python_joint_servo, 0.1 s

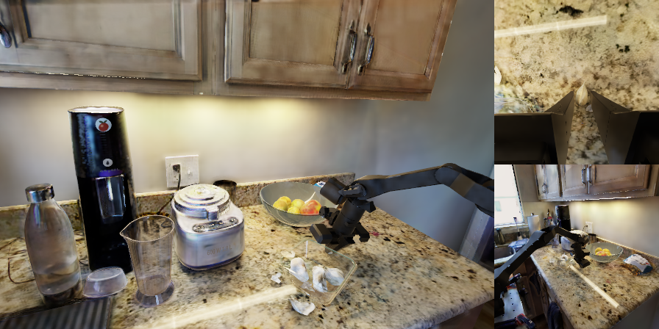R joints 19 154 125 -46 -3 23, 525 190 16, 22 13 -97, -5 -99 -14, 20. Camera 20 698 502, 88 -36 -31, -36 -93 5
arm.servo_j([0.331, 2.690, 2.175, -0.804, -0.052, 0.398])
arm.gripper.move(0.020)

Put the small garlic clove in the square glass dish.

arm.servo_j([0.331, 2.692, 2.178, -0.808, -0.052, 0.398])
arm.gripper.move(0.009)
